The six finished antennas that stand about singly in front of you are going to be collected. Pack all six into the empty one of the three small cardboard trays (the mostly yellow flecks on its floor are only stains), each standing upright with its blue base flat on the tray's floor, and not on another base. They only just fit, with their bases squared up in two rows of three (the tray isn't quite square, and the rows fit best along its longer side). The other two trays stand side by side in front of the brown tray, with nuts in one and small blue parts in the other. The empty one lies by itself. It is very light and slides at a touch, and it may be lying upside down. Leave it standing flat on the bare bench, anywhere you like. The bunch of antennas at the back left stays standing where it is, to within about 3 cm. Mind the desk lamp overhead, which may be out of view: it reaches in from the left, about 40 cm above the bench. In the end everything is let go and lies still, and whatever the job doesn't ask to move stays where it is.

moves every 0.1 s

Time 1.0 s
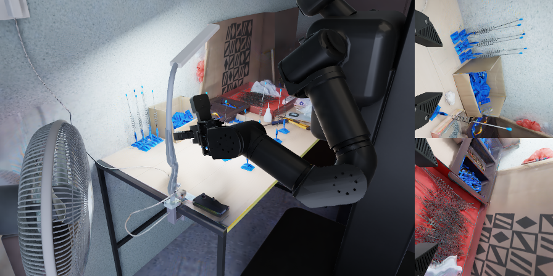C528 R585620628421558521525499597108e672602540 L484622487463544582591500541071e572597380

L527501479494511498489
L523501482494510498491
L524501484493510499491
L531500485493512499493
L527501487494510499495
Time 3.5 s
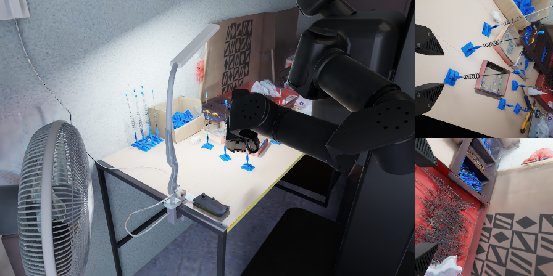C528 R585620628421558521525499597108e672602540 L528625465510573568599500486046e577562361

hold
hold
hold
L504513506503500498500
L507524511505500496500
L508529508504499494500
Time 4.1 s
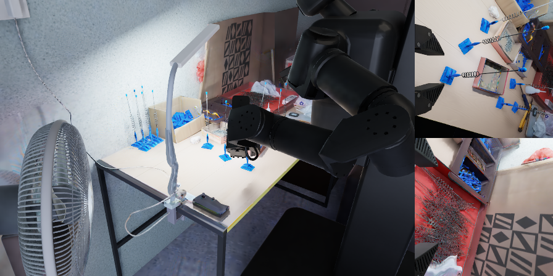C528 R585620628421558521525499597108e672602540 L530631468512569571599498485046e575564361

L505518504502499496500
L503515503501499497495
L502516504502500498495
L503516503502500498500
L502514502501499498500
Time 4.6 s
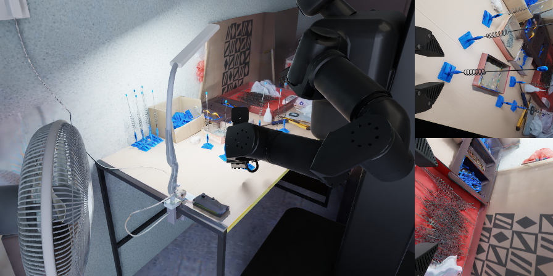C528 R585620628421558521525499597108e672602540 L532638471515566574599495485041e572567362

L502511502501499498500
L501510501
L501510501501499498500
L501509501
L501509501
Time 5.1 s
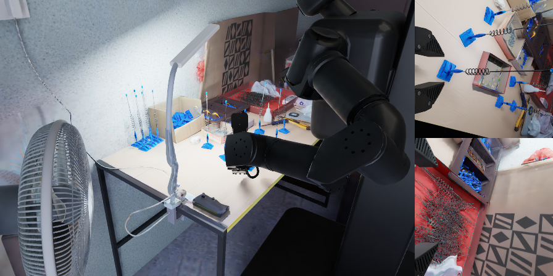C528 R585620628421558521525499597108e672602540 L533641472516564575599493486041e571569362

L501507500500500499500
L500505499
L499503498
L500502498
L500502498
L500502498
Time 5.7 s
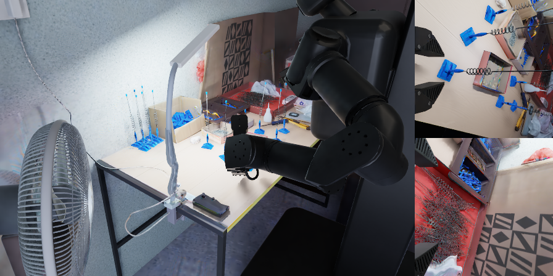C528 R585620628421558521525499597108e672602540 L533642472516564575599492485041e570570362

L499502499
hold
hold
hold
hold
L503504512500500500489
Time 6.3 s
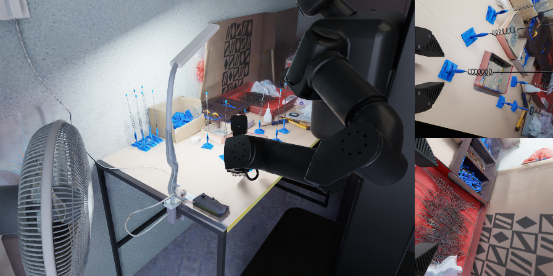C528 R585620628421558521525499597108e672602540 L533643472516564575599492486040e569570363

L505507521500500500489
L507504523501501500491
L506500519
L504499516501501500493
L504499515501501500494
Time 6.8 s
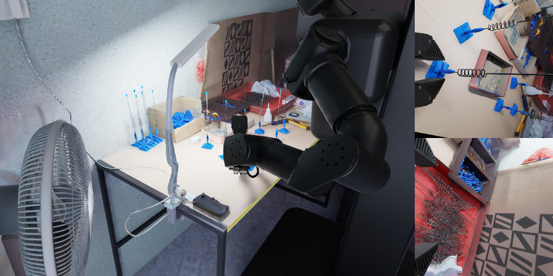C528 R585620628421558521525499597108e672602540 L534647480516565575599491486028e564576364

L504497514501501500495
L504497512
L503497511
L502497507
L502496507
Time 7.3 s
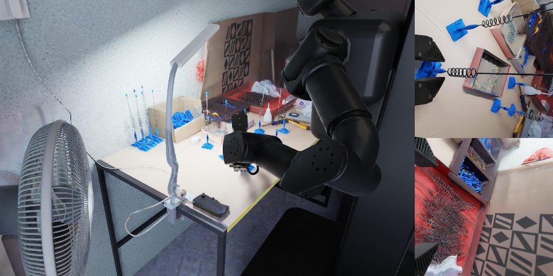C528 R585620628421558521525499597108e672602540 L535647484517564575599491486025e562579366

L503497509
L503496509
L502496506501500501475
L501496504501500501475
L502496502501501500484
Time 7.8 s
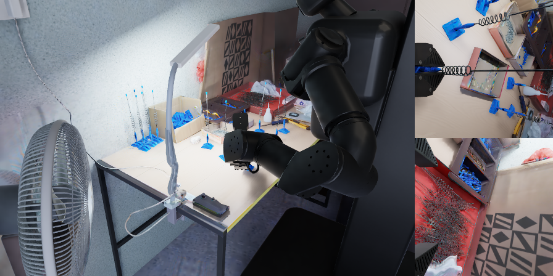C528 R585620628421558521525499597108e672602540 L536647486516564575599491486008e561580366

L502497502501501500493
L501497502501500500493
L500498502501500500493
L500498501
hold
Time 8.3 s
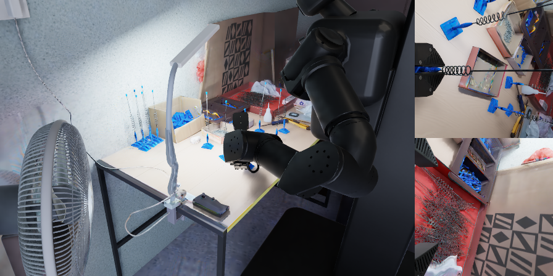C528 R585620628421558521525499597108e672602540 L536647487517564575599491486008e561580366

hold
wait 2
L500488500
L500477500
L503468508
L505466514
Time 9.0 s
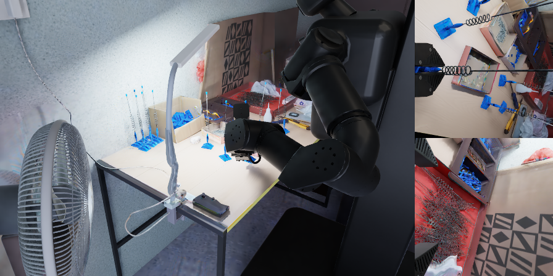C528 R585620628421558521525499597108e672602540 L537638488517564575599490486008e561580367

L507477525501502502493
L509490533501502502493
L512496531
L514495532501503500493
L513497532501503500493e472525524
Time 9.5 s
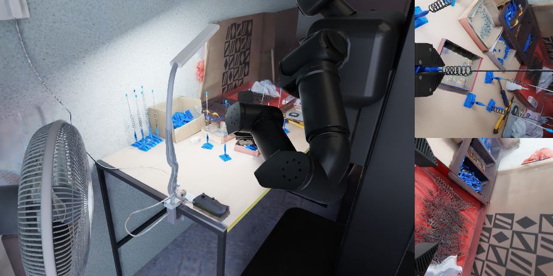C528 R585620628421558521525499597108e672602540 L541635501518564574598491485008e552589373

L512496529501503500493e476522524
L507499516
L504500514
L504501515
L504501514
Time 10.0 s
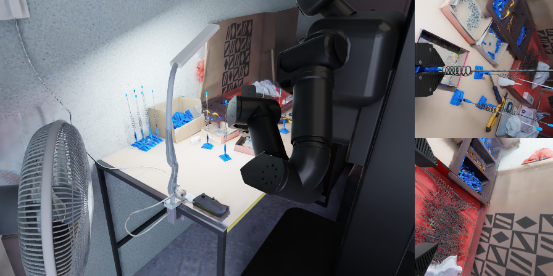C528 R585620628421558521525499597108e672602540 L546633512520564575598491482008e544598383

L503502511500501501493
L502503509
L501502508
L501502507
L501502507e493502506
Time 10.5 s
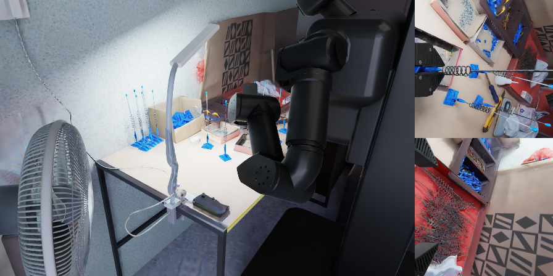C528 R585620628421558521525499597108e672602540 L547633516520563575598491481008e542602388

L501503506e492502506
L500503504
L500503501
L500503500
L499503500
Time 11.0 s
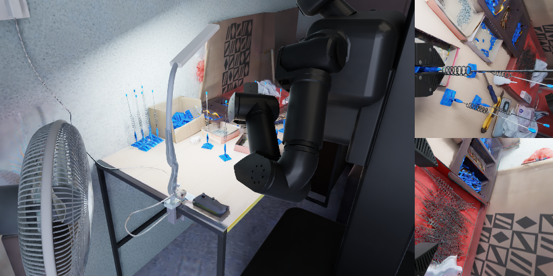C528 R585620628421558521525499597108e672602540 L548633518520563575598492481008e541603390

L499503499
L499503499
L499503499
L499502499
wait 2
L493501514500495500493
L487501528500490500493
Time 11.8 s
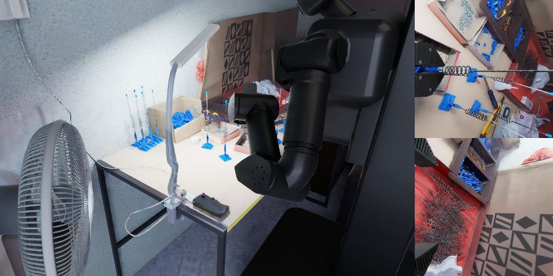C528 R585620628421558521525499597108e672602540 L546634519517564575598492485008e541604392

L490498529501491499493
L495499528501494499493
L496501530501495500493
L499500520
L500508508
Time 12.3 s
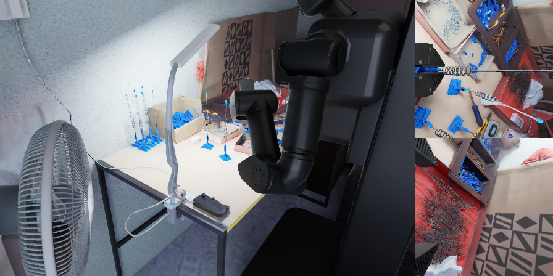C528 R585620628421558521525499597108e672602540 L543635533509563577600491496008e545613407

L499516503
L501514500e494496494
L500512501e493497497
L497511503
L498512502
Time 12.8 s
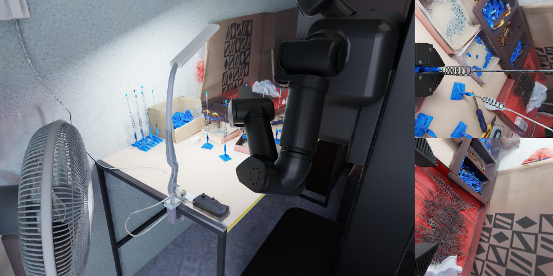C528 R585620628421558521525499597108e672602540 L542642534508563577600491496008e543612405

L499507502
L499506501
L499505502
L499507501
L500504501
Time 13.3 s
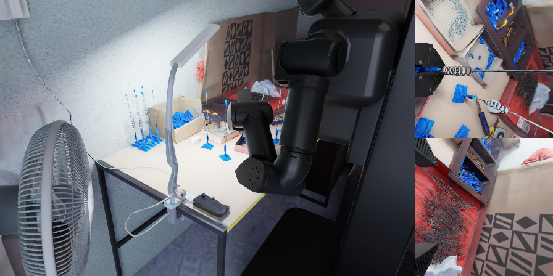C528 R585620628421558521525499597108e672602540 L541645535509563577600491496008e543612405

L500504500
L500503500
L501503501
L502501502
L502499502
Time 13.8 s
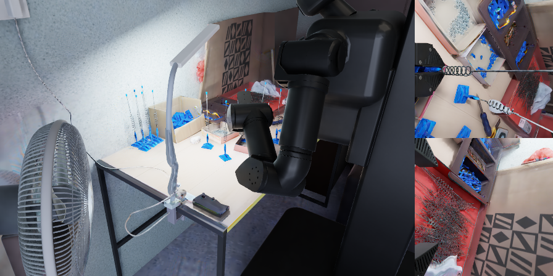C528 R585620628421558521525499597108e672602540 L542646535509563577600491496008e543612405

L501499502
L500499501500500500514
L500499501500500500509
L500499501500500500506
hold
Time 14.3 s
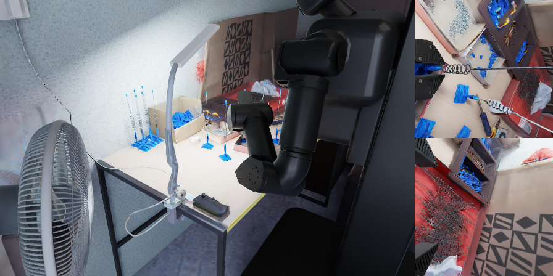C528 R585620628421558521525499597108e672602540 L542646535509564577600491496015e543612405

hold
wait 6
L499494494
L499488488
L497482481
L498480476
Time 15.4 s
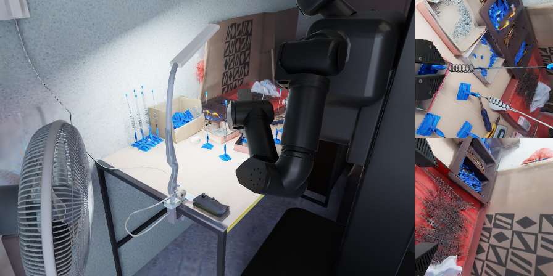C528 R585620628421558521525499597108e672602540 L541642530509564576599491496015e543610401

L512488480501503501511
L528496485501505502511
L529500490500505501508
L530501493500505500510
L530502495500505501508
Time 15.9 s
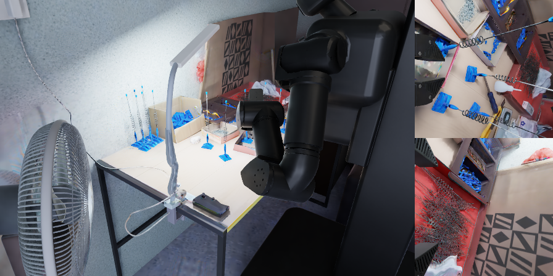C528 R585620628421558521525499597108e672602540 L552641524513564576599493489028e544606394

L532503495500506501506
L519500497501504501500
L515500497500503500508
L515500498500503500508
L516500498501503501506
